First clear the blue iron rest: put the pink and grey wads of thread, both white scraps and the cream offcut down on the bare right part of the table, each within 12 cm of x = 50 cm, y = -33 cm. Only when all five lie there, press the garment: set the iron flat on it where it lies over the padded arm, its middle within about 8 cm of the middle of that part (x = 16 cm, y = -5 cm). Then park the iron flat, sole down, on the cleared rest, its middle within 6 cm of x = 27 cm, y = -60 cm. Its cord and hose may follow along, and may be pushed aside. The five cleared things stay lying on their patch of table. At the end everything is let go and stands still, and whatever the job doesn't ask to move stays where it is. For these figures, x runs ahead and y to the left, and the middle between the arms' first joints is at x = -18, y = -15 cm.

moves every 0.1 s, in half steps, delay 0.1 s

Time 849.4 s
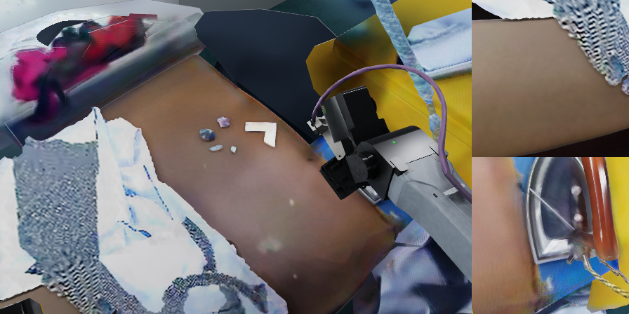C556 R553655352524580555578450538069 L429628274483589543593499538092

hold
hold
hold
hold
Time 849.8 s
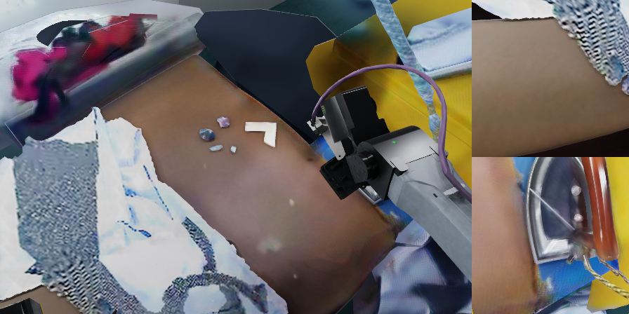C556 R553655352524580555578450538069 L429628274483589543593499538092

hold
hold
hold
hold
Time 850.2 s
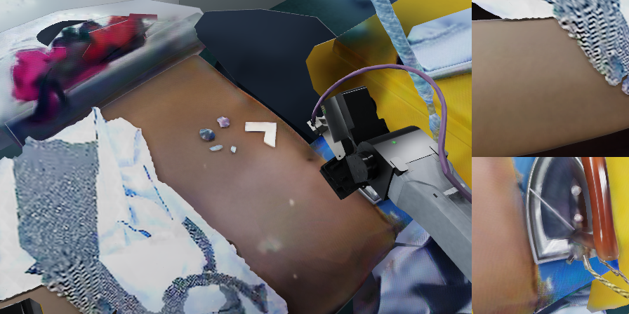C556 R553655352524580555578450538069 L429628274483589543593499538092

done
